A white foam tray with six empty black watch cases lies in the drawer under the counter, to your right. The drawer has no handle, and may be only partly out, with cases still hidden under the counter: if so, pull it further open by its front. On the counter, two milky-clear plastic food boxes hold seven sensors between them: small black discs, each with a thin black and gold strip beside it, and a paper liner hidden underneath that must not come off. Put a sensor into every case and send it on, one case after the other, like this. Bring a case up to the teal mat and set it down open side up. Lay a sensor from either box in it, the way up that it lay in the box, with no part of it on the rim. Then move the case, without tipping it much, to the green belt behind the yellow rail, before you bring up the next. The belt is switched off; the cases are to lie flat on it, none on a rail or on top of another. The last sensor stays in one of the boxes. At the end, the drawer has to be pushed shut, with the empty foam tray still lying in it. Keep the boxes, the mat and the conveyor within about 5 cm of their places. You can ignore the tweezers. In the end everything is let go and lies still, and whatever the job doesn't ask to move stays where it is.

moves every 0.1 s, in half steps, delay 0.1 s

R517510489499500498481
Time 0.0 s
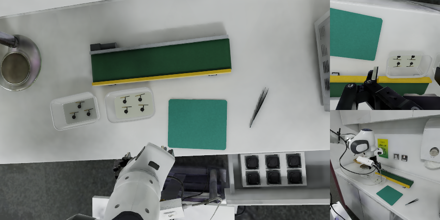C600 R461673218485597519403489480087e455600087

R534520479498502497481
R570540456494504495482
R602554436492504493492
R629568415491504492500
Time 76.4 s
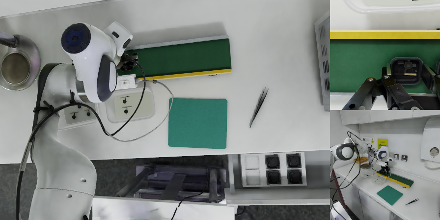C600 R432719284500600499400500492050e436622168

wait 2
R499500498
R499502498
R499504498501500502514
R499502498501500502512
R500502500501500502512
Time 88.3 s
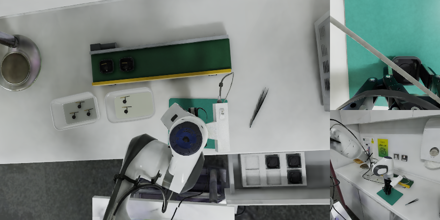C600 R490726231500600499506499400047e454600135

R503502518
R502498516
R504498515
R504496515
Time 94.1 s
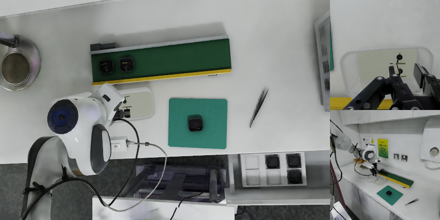C600 R428710242499600499400499494030e445600133

R501506507
R502502503
hold
R504496499
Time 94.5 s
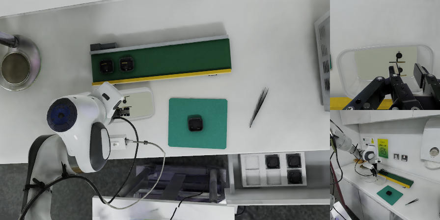C600 R427711243500600500400500495030e444600134

R504498499
hold
hold
hold
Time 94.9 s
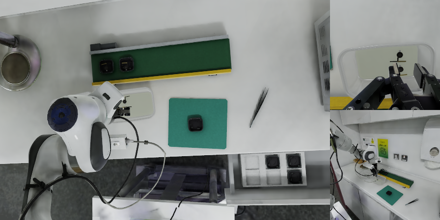C600 R428711244500600500400500495031e444600135

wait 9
R500514497
R499528496
R499548496
R499566498
R498576501
R497578502
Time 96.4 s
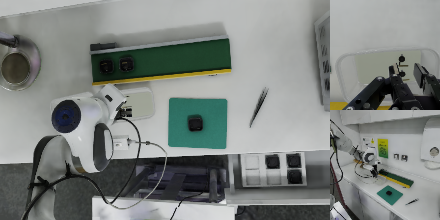C600 R429718242501600500400501495030e443601136

R494564505
R491550505
R489532506
R489522506
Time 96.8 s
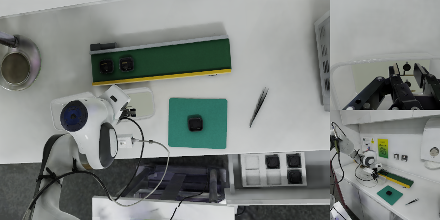C600 R429725243503600500400503495031e441602139

R490514503499498506500
R490512503499498506500
R490510503
R490510503
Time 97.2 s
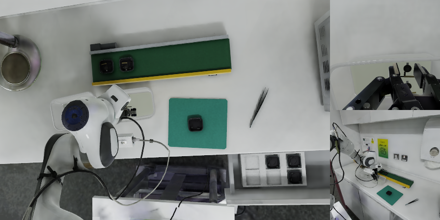C600 R429726243503600500400503494031e441602140

R490510503
R490510503
R492510503
R495508504
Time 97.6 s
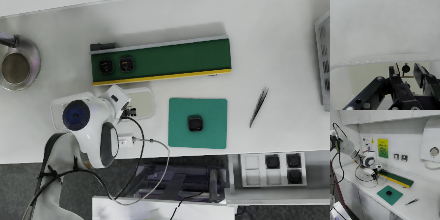C600 R428726243501600500400501494031e441602140

R497504502
hold
hold
R502498503
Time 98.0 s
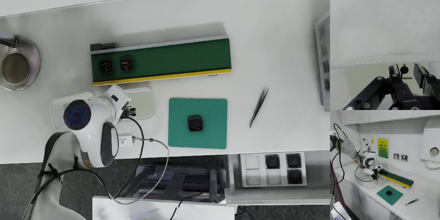C600 R428727243500600500400500494031e441603141

R502498503
hold
hold
hold
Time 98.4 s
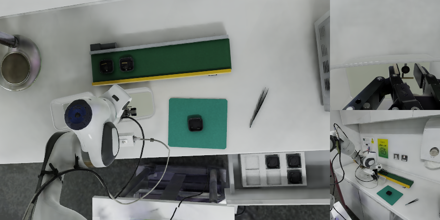C600 R428727243500600500400500494031e441603141

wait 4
R500504500500500500493
R500510500500500500493
R500510500500500500494
R500510500
R500508500
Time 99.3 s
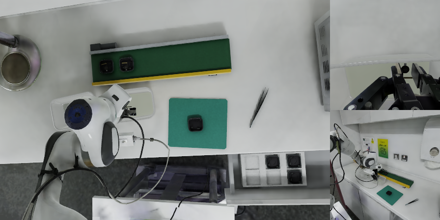C600 R428728243500600500400500494023e440603141

R500504500
R500502500500500500477
R500502500500500500477
R500502500500500500480
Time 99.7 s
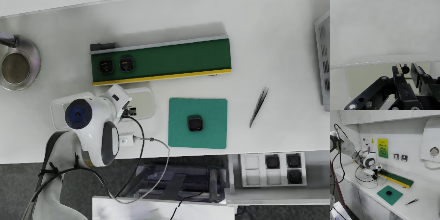C600 R428728243500600500400500494012e440603142

R500502500500500500488
R500502500500500500488
R500502500500500500488
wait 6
R500496500
R500492500
R500474500
R500458500
R502422499
R502390493
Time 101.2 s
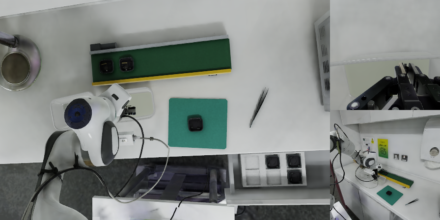C600 R427726245500600501400500494012e441603140

R518362484
R536348477
R593386463
R645430451
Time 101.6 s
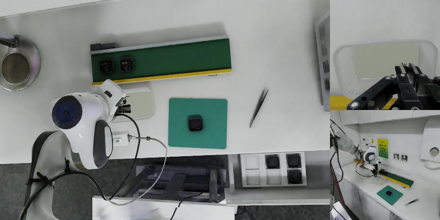C600 R430709245498600501400498493012e445600135

R684474444
R699502434495498496490
R697520431496496498490
R688526433
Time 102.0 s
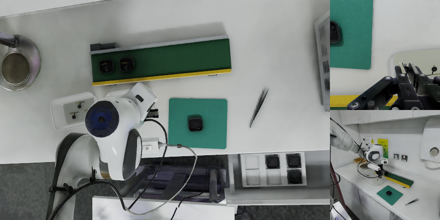C600 R458708240499600500400499494012e451599130

R669538440
R654548447
R618556457
R590564469
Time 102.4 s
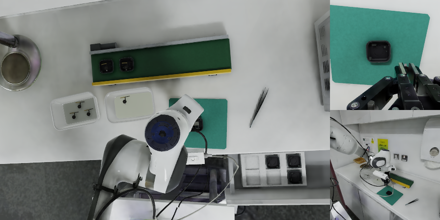C600 R484715233499600500400499493012e455599130

R549558482
R524550492
R508530497
R503512498
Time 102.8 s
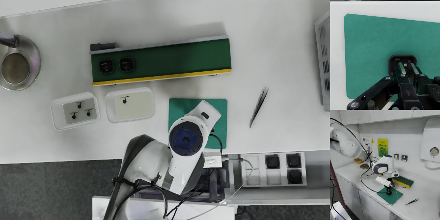C600 R490723231500600500400500492012e455600133

hold
R500494497
R500494497
R499494496
R499494496
R498494497
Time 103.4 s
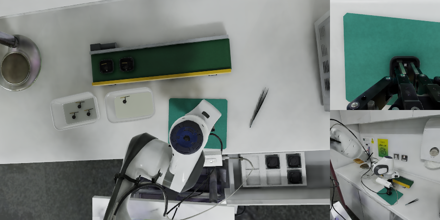C600 R491724231500600499400500492012e455600135

R496494498
R493494498
R495494496
R495496496
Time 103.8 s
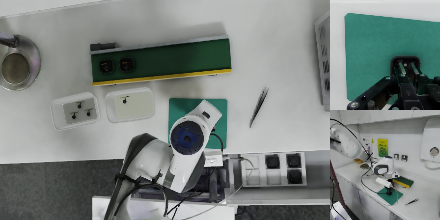C600 R490723232500600500400500492012e455600134

R496498495
R498500494
R499502496
hold
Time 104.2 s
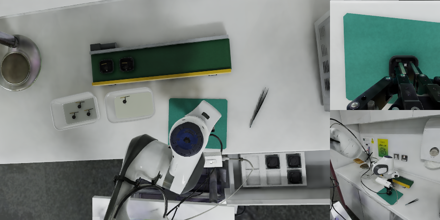C600 R490723231499600500400499492012e455600134

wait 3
R499502498
R496506498499504498490
R496514498
R497520500
R498518501
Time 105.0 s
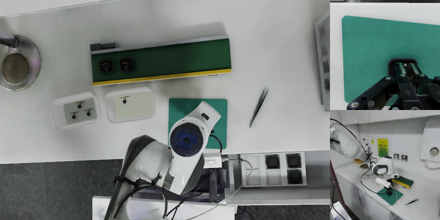C600 R489724230499600499400499492012e455600134

R501514504
R502512506
R502510509
R502510509
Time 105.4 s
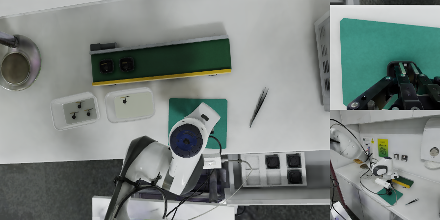C600 R489725230499600500400499492012e455600134

R502510509
R502508506500502497514
R501506504499502498506
R501502504500500500506
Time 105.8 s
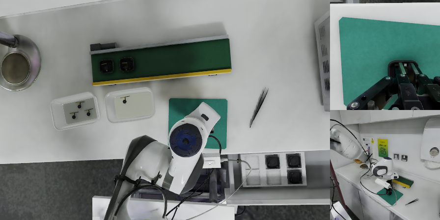C600 R489726230500600500400500494020e455600135

hold
R501484504
R501470504
R505466509
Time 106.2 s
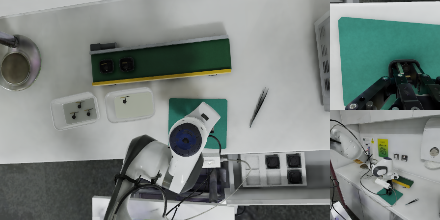C600 R490726231500600500400500494018e454600135

R506464511
R502470503497498500540
R502476496496500501540
R500482490496500501540
